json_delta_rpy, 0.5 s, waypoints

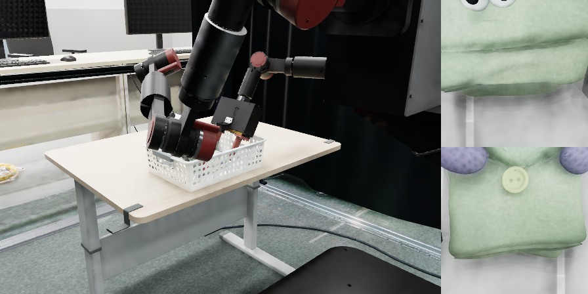R 465 61 38, 0 50 -86, 100 1 1, 70. L 462 162 36, 0 -50 -86, -100 0 0, 70. Camera -355 791 420, 71 -63 -32, -66 -75 0

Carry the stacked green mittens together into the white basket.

{"right": {"position": {"x": -2.1, "y": -34.1, "z": 86.8}, "rotation": {"roll": -0.3, "pitch": 0.0, "yaw": -0.2}, "grip": 0.99}, "left": {"position": {"x": 0.8, "y": 33.3, "z": 90.2}, "rotation": {"roll": 0.0, "pitch": -0.3, "yaw": 0.4}}}
